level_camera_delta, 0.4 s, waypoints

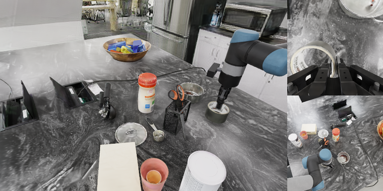R 343 437 572, 0 100 0, 55 0 83, 9. Camera 504, 2 58 82, 100 -4 0

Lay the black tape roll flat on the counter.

R500518500500500500491
